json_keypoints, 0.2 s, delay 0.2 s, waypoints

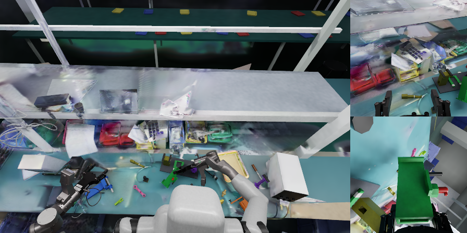R 355 48 128, -18 90 -39, -61 20 76, 57. L 261 436 386, 89 -37 -28, -38 -93 3, 70. Camera -52 57 1192, 63 0 -77, 2 -100 1
{"right": {"points": [376.6, -60.1, 174.8, 378.3, 40.4, 98.8, 331.2, 56.1, 157.6]}, "left": {"points": [154.8, 480.5, 419.5, 244.0, 394.4, 386.9, 278.1, 477.9, 384.6]}}

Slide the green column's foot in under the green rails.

{"right": {"points": [372.3, -41.7, 212.5, 372.1, 44.3, 127.0, 340.5, 51.7, 142.0]}}
